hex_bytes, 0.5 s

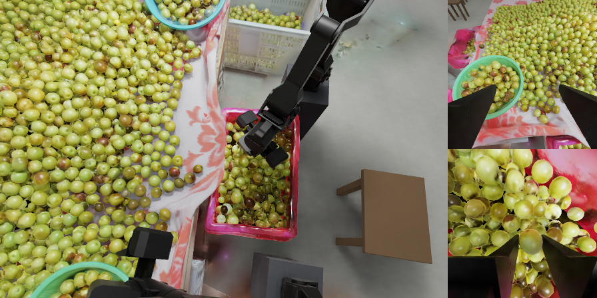R 99 791 277, -20 97 -13, -57 -1 82, 28. L -173 458 -68, -76 64 14, 18 0 98, 86. Camera 735, 0 94 33, 100 0 0

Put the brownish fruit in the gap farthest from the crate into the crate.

7F48068038007FA80A7D3800800800800800800000
